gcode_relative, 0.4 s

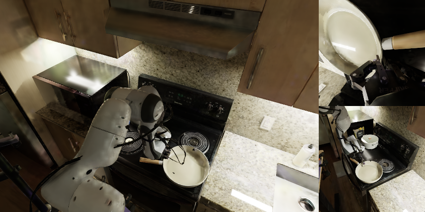R 543 96 32, 28 -27 -92, -23 91 -34, 18. Camera -57 -325 1097, 60 47 -65, 62 -78 0

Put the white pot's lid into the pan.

G91 G1 X-0.5 Y0.0 Z-0.2 A-0.3 B0.1 C0.0 S30.5
